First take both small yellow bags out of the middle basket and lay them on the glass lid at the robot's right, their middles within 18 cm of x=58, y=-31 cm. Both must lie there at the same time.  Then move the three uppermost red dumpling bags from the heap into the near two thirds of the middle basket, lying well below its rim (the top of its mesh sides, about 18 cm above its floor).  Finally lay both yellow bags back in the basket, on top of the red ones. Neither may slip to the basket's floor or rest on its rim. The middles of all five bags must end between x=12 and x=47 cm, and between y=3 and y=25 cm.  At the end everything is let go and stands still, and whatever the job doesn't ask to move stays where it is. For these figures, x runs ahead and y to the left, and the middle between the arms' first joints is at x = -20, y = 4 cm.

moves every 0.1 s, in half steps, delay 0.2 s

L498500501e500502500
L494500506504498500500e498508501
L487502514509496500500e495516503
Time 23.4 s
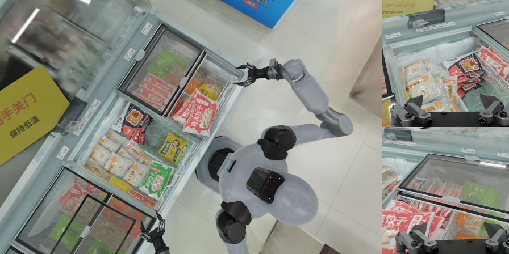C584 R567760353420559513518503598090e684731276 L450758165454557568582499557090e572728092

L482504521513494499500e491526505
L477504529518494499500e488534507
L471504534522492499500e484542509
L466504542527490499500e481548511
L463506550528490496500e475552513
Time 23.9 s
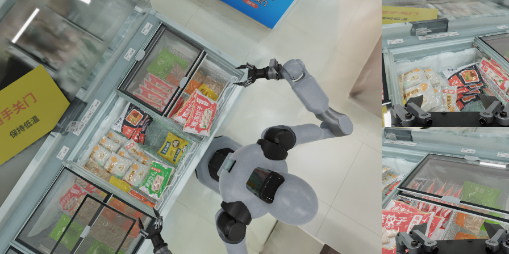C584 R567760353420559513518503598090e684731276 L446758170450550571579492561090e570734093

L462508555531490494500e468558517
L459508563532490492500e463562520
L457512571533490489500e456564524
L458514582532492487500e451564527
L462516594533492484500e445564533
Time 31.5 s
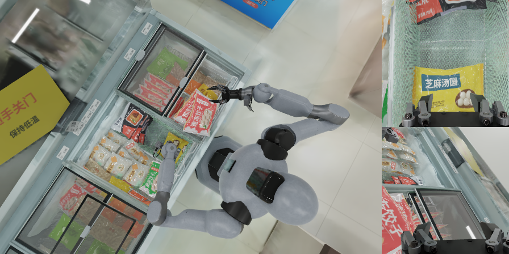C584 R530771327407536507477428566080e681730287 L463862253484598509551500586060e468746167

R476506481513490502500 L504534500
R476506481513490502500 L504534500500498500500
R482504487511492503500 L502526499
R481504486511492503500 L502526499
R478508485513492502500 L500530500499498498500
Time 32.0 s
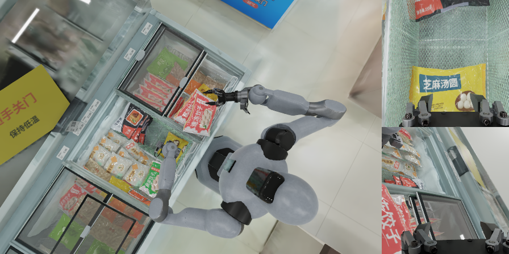C584 R525773324406534504475421557080e680731292 L463868254483598509550500587060e470749169

R476508481514490501500 L504534498
R477508483515490503500 L504532498
R482506487511494503500 L504526498
R482508487510494501500 L504526498
R478506485513492502500 L502530499
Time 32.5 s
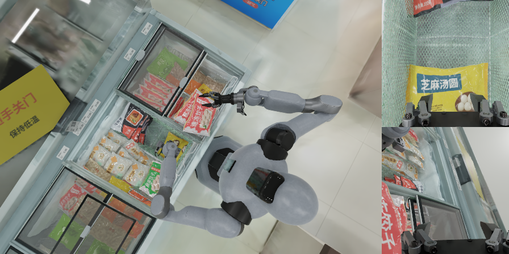C584 R520774320405531501473414544080e677731298 L463875254484598509549500587060e471752172

R477506483514490501500 L503534496
R478508485514490501500 L503534496
R480506488511492503500 L504526498
R480508488511494503500 L502526499
R479508486514492501500 L502528499
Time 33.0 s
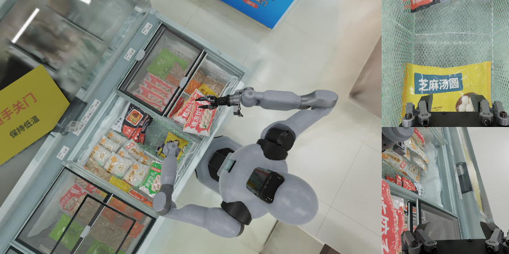C584 R514775315404529497472409531080e672731306 L463882254484598509549500587060e473755175

R477508483514490501500 L503532496
R478508485515490503500 L503532496
R482508487511494503500 L503524496
R482508487510494501500 L503518496
R478508485513492502500 L502518499
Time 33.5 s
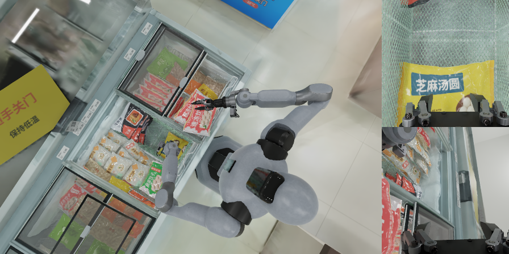C584 R509777312404527493472406518080e668730314 L463888254484598509549500587060e475758177

R476506486515490503500 L502518499
R478508485514490501500 L504518498
R483506489512492500500 L504514498
R482506487513492502500 L504514498
R477508487514492504500 L502516499
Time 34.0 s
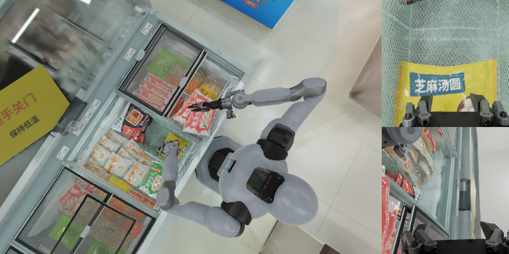C584 R504779308404526490473404505080e661729321 L463892254484598509549500587060e477760179

R476508486514492504500 L504518498
R476506486513492502500 L504518498
R482504487510494501500 L504514498
R480504488511494503500 L502512499
R481506486513492502500 L504510498
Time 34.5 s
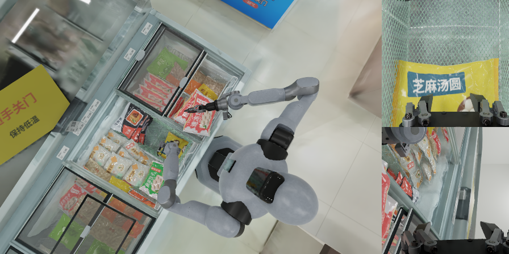C584 R498781304404526485476403491080e656735324 L463896254484598509549500587060e478761181

R482506487510492501500 L504510498
R483504489510494501500 L504510498
R484506491510494501500 L504508498
R485504490508494502500 L504508498
R489504497505498502500 L504506498
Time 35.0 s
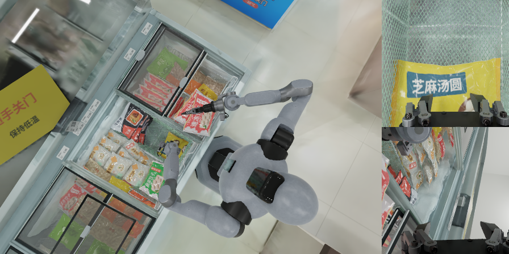C584 R494782301405526482478404481080e653742323 L463898254484598509549500587060e479762181

R490502494505498502500 L504504500
R490502494505496502500 L504506500
R490504494505496502500 L504506500
R491504496504496500500 L504506498
R492504493504496500500 L502504499
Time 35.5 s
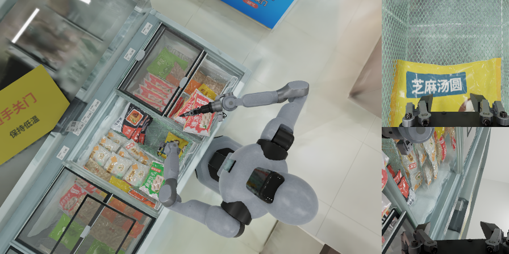C584 R491783299405525480481406473080e650746323 L463899254484598509549500587060e480763182

R491502496505498502500 L504504500
R492504493505498502500 L504506500
R493502495504496500500 L504506500
R495502496 L502504499
L502504499
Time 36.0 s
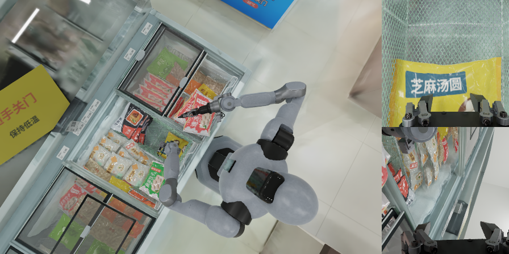C584 R489784297406526478482407469080e648749323 L463899254484598509549500587060e480763182

L502508499
L502510499
L502508499
L502508499
L500508500
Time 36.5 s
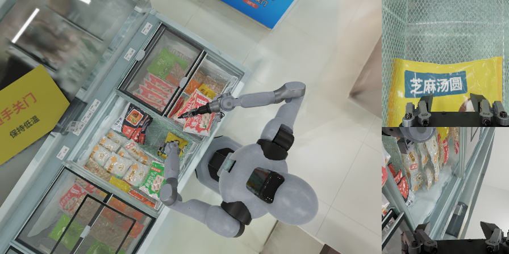C584 R489784297406526478482407468080e648749323 L463901254484598509549500587060e481764183

L500506500
L499506498
hold
hold
hold
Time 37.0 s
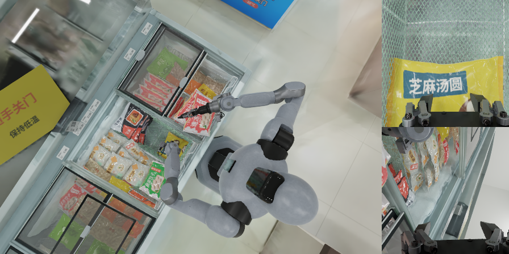C584 R489784297406526478482407468080e648749323 L463902254484598509549500587060e481765184

hold
L503504501500498500500
L503508501
L503510501
L501508502
L500508500
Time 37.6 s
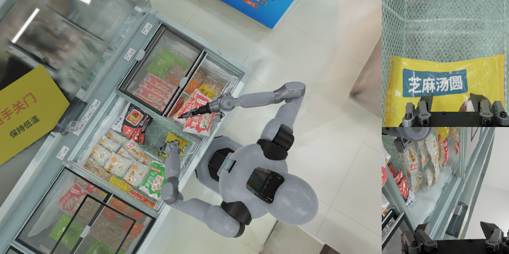C584 R489784297406526478482407468080e648749323 L464903254484598508548500587060e482765184

L500510500
L499510498
L500510500
L500510500
L500510500
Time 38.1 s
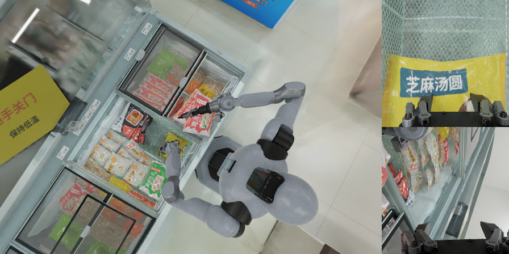C584 R489784297406526478482407468080e648749323 L464906254484598509548500588060e484766185

L499510498
L497510499
L499510498
L500500500
L500500500
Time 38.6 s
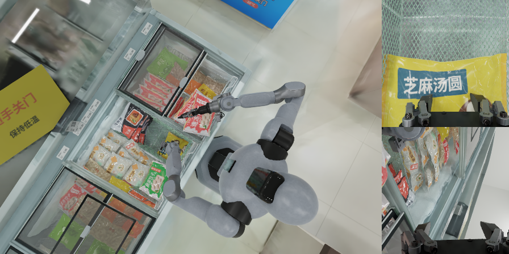C584 R489784297406526478482407468080e648749323 L464908254484598509548500588060e485767187

hold
hold
L499500498500500500460
L499500498500500500460
L500500500500500500460
L501500502500500500463
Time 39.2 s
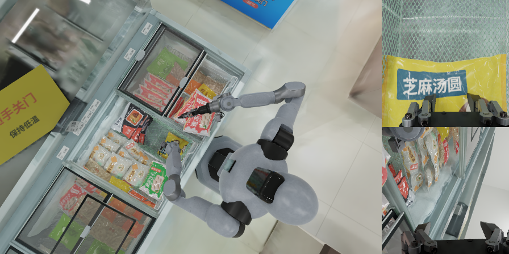C584 R489784297406526478482407468080e648749323 L464908255484598509548500588050e485768188

L501500502500500500463
L501500502500500500463
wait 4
L497460499
L494420501
L483394507
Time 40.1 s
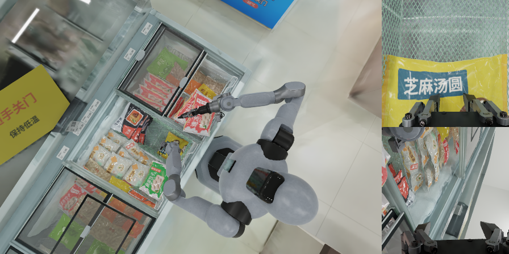C584 R489784297406526478482407468080e648749323 L464907254484598508548501588037e484767186

L475386513
L478382510
L479378507
L474374507
L472374506
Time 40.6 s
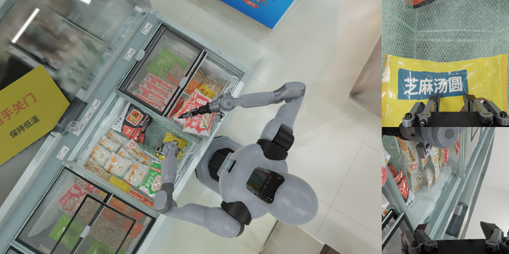C584 R489784297406526478482407468080e648749323 L462886253484599507548501588037e474756176

L472372511504504503490
L468372513504508503490
L468372517504510503490
L468372520502510504490
L470372524504512503490
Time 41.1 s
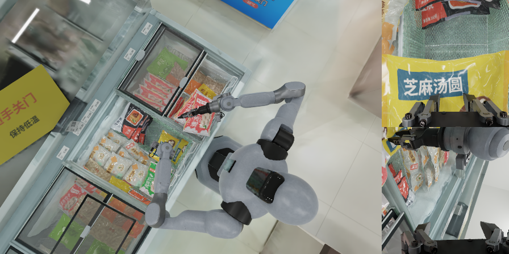C584 R489784297406526478482407468080e648749323 L457854253486599508551500586037e466741166

L469372526504514503490
L468374529502518504490
L472374536504522503490e482416508
L472380540506526503490e483412507
L469386540507526505490
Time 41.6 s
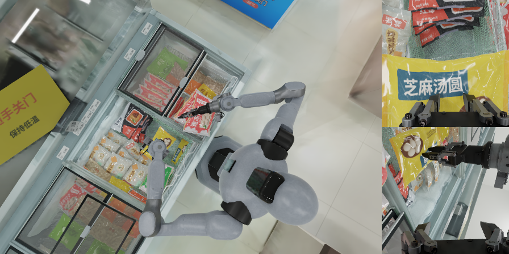C584 R489784297406526478482407468080e648749323 L452824258488599510563500578037e462725164

L484412541514526501490
L489428547521526500490e500358512
L489442542523526504490
L490448544524526503490
L503456546526526497490e507458487
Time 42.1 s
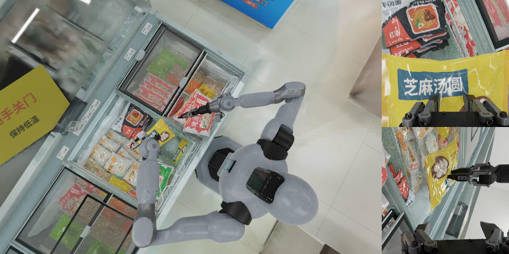C584 R489784297406526478482407468080e648749323 L450802270492596526580490559037e459701166

L497452549527526499490
L496450550528526501490
L497450552529524498490e503482494
L499460544524518498490e504470507
L491468530515514503490
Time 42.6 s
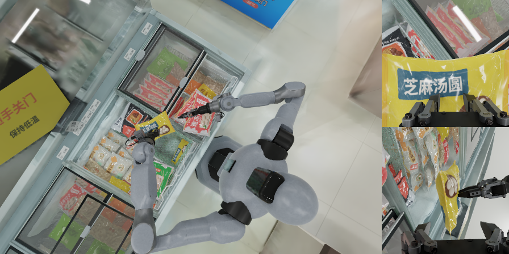C584 R489784297406526478482407468080e648749323 L452792283504587549592477533037e461694163

L493480516508506502490
L491486509
L493490504
L493490504
L493490504
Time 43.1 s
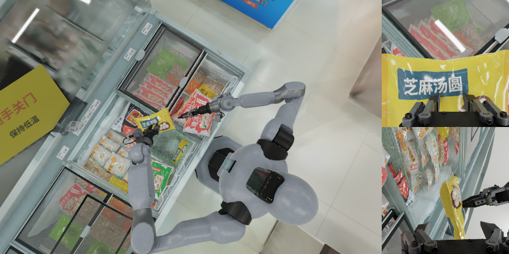C584 R489784297406526478482407468080e648749323 L453788288509582556594474523037e461691164

L493490504
L495490503
L495492503
L498496501
hold
Le500492504
Le501492506
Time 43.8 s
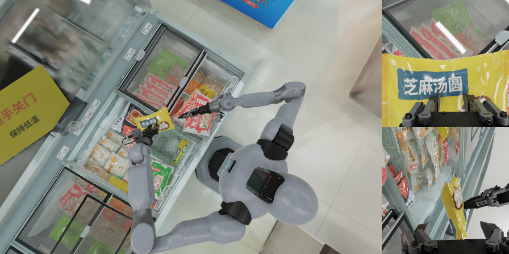C584 R489784297406526478482407468080e648749323 L452787288508582557594474523037e461690163

hold
L504504500
L503504501
R488502500508498502500
R476504497516498505500
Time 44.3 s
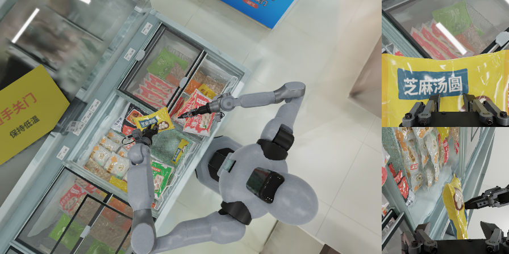C584 R489784297406526478482407468080e647750323 L452786288508582557594475523037e461689164

R471504498518496504500 Le507468517
R471502498518496504500 Le508458523
R470502499514498504500 L494498497
R471506493508498502500 L496498497
R472506495507498501500
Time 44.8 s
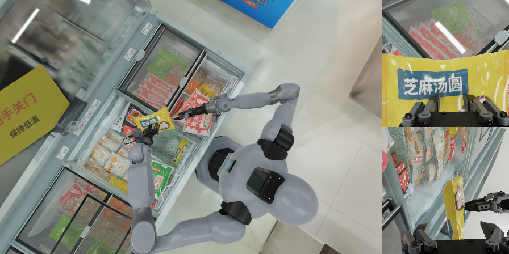C584 R483785297406526479485412455080e643754322 L452787288509582557594474523037e462685166

R472506495507498501500 Le510458526
R470506496505498502500 Le512452530
R472506495505500502500 L496498497
R471506498508500502500
R472506495508498502500
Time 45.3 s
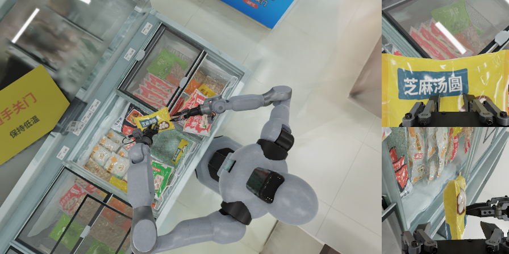C584 R475787295406526479488415449080e635762321 L452787288508582557594475523037e463680169

R472508495 Le511466524
R472508495 Le513462527
R472508495 L496500497
R472508495
R472508495
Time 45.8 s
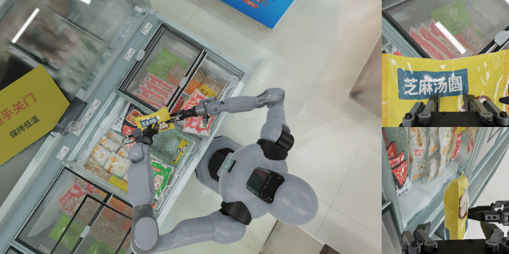C584 R468788294406526479489417445080e629767320 L452787288509582557594475523037e465676172

R485504497500500500460 Le508480518
R496502500500500500460 Le507480517
R500500500500500500460
R500500500500500500460
R501496497498500501460
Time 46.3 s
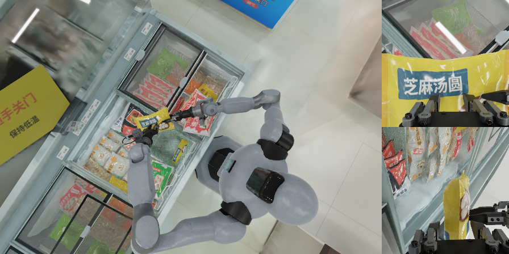C584 R464790293406526480489417445045e624770319 L452787288508582557594475523037e465674173

R501496497498500501460
R499496498500500500460
R499496498 L500498500500502500528
L498498501500502500528
L498500501500500500524
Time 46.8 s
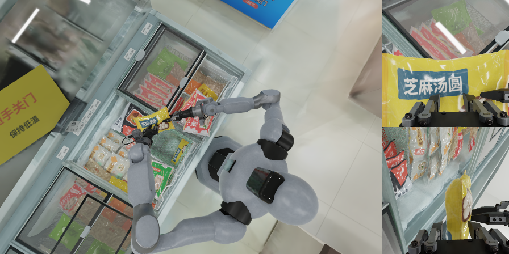C584 R464790293406527480488417445041e624770319 L452787288509582557594474523038e465674173

L499504498499500498508
L501504497
L501504497
L502504499
hold
